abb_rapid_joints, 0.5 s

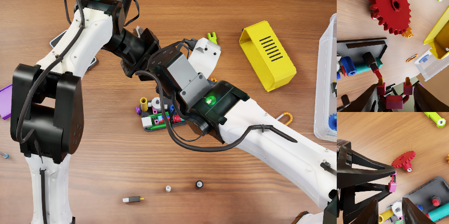R joints 44 94 69 -29 22 62, 345 -1 168, 65 12 -75, -29 -87 -39, 22. L joints -15 127 101 -64 48 -46, 384 22 106, -18 -72 -67, 58 -63 52, 32. Camera 19 35 906, 31 -2 -95, -1 -100 1
T_ROB_R: MoveAbsJ [44.2,93.7,69.1,-29.1,21.8,61.6], vmax, fine, tool0;
T_ROB_R: g_MoveTo 22.3;
T_ROB_L: MoveAbsJ [-15.4,127.4,101.3,-63.6,47.6,-45.5], vmax, fine, tool0;
T_ROB_L: g_MoveTo 32.2;

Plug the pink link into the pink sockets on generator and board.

T_ROB_R: MoveAbsJ [44.2,93.9,69.2,-29.1,21.9,61.7], vmax, fine, tool0;
T_ROB_R: g_MoveTo 21.3;
T_ROB_L: MoveAbsJ [-15.0,119.7,92.9,-55.5,54.1,-59.2], vmax, fine, tool0;
T_ROB_L: g_MoveTo 0.0;
